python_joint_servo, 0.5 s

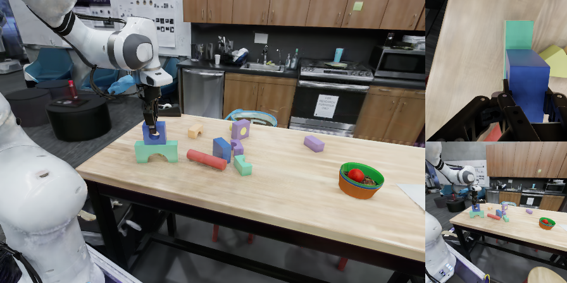R joints -4 -16 18 -143 5 129 67, 430 102 136, 0 0 -100, 85 53 0, 34. Camera -122 -418 494, 78 40 -49, 47 -88 2
arm.servo_j([-0.077, -0.281, 0.307, -2.495, 0.088, 2.246, 1.177])
arm.gripper.move(0.034)

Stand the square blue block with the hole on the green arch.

arm.servo_j([-0.082, -0.293, 0.310, -2.501, 0.097, 2.243, 1.170])
arm.gripper.move(0.000)
